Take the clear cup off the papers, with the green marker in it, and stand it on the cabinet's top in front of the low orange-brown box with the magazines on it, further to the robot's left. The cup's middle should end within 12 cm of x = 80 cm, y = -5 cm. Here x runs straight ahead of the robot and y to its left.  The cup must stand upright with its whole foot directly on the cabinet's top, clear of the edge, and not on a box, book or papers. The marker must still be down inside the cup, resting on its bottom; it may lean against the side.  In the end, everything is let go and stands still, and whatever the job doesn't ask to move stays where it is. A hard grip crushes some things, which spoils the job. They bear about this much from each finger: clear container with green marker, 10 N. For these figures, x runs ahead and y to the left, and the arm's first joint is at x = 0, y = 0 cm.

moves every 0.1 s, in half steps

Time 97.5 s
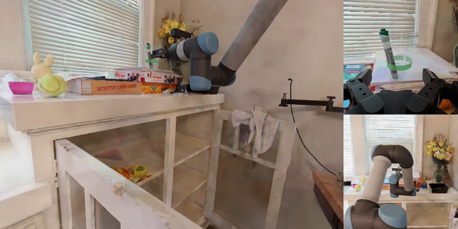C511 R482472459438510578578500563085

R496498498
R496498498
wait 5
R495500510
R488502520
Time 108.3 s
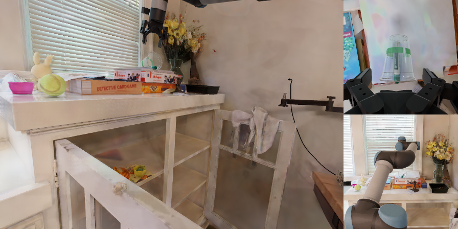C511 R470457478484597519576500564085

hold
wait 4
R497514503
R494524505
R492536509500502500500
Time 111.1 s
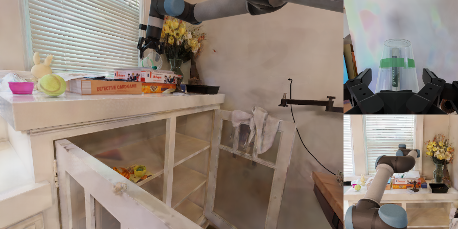C511 R466474483483596520578500563085

R496526498
R497526500
R497526500
R497526500
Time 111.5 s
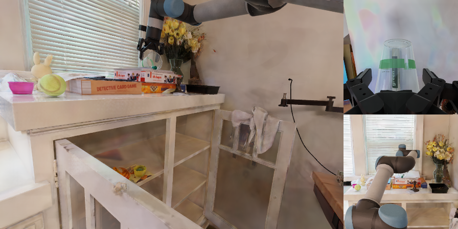C511 R466476483484596520578500563085

R497524500
R497524500
R497524500
R497520500
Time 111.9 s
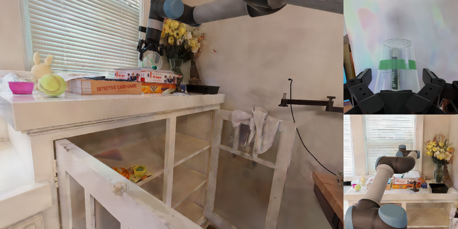C511 R466477483484597520578500563085

R497520500
R497522500
R497522500
R497522500
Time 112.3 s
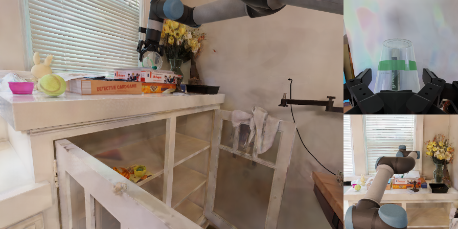C511 R466478483484597520578500563085

R497520500
R499518498
R497516497
R497516497
R497516497
R499514498
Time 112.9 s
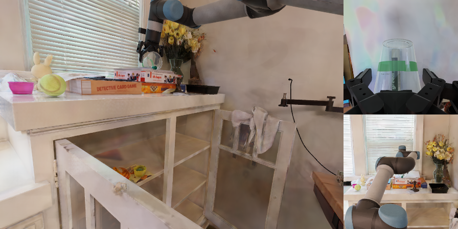C511 R465479483484597520578500563085

R499512498
R499508498
hold
hold
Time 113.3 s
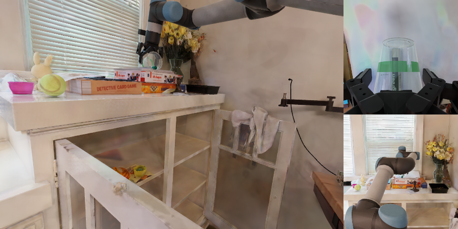C511 R465480483484597520578500563085

hold
hold
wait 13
R501498502500500500489
R500498500500500500489
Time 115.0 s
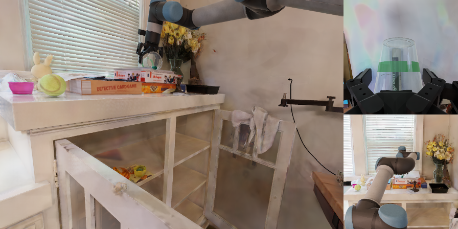C511 R465480483484597520578500563085

R500498500500500500489
R500498500
R501496502
hold
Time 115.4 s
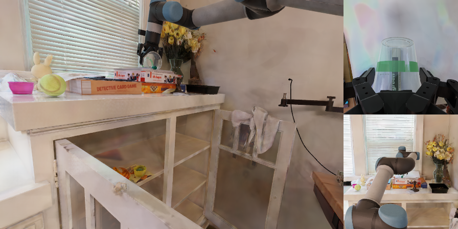C511 R465480483484597520578500563074

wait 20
R500494497
R502486496
R505470493
R507458489
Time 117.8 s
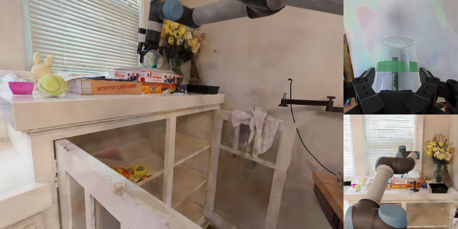C511 R466478483484597520578500563074

R511438485
R513418481
R516406479
R517398477
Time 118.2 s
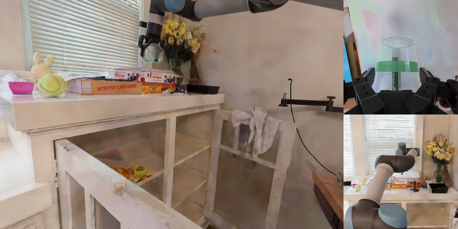C511 R467470481484597520578500563074

R516408479
R513418481
R510438487
R508456491
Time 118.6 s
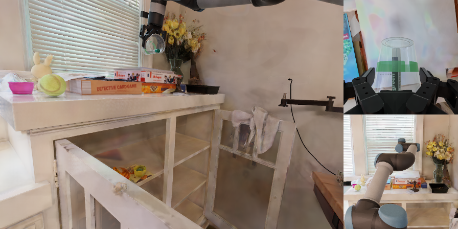C511 R469460479484597520578500563074

R505472493
R502484496
R502490499
R502494499
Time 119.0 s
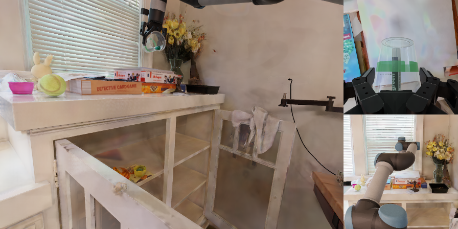C511 R469457479484597520578500563074

hold
hold
hold
hold
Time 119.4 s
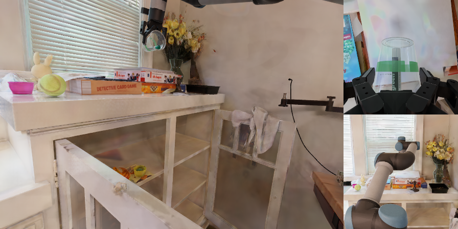C511 R469457478484597520578500563074

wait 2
R498504491495506504500
R497502484494512508500
R495502473488520513500
R496500464483528517500
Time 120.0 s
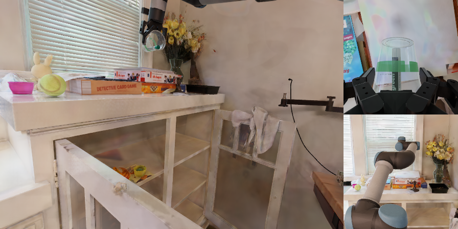C511 R469457477482597518580504559074

R496500461481530518500
R495500457480532520500
R494500455478534521500
R495500457480534520500
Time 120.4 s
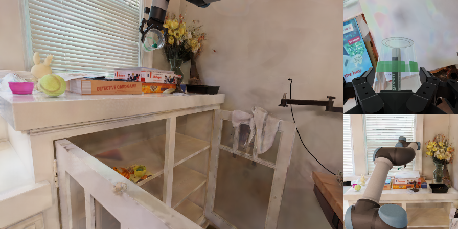C511 R468457472477596513587515548074

R494500455481534521500
R492500454480536522500
R494500455481534521500
R492500454478534521500
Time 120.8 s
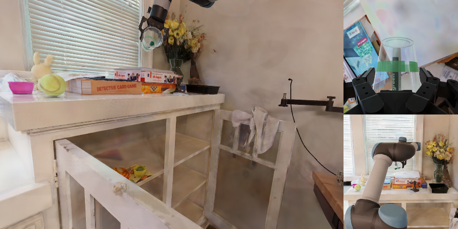C511 R468457466470595509591526533074

R492500454478534521500
R494500455480534520500
R494502455478534521500
R492502454478536521500
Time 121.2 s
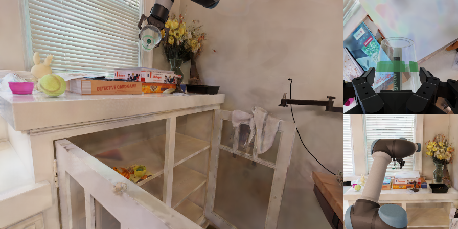C511 R467457461463593505592536518074

R492502457478534521500
R492502457478534521500
R491504455478536521500
R492504457480534520500
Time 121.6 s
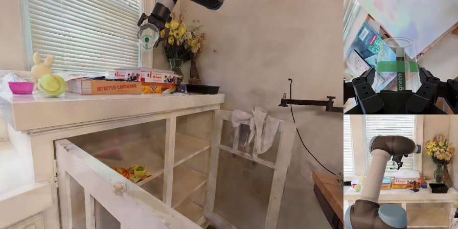C511 R466458455455589503590545501074

R492504457478534521500
R491504455480534522500
R494504458481534521500
R492506457480534522500
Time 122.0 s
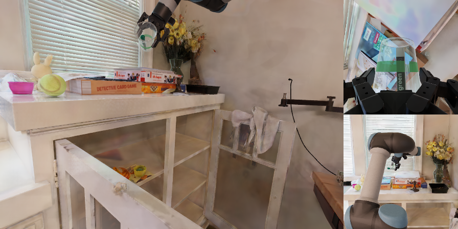C511 R465458450448585502584552484074

R492506457478536521500
R492506460480534520500
R492508457478534521500
R491510455477536522500
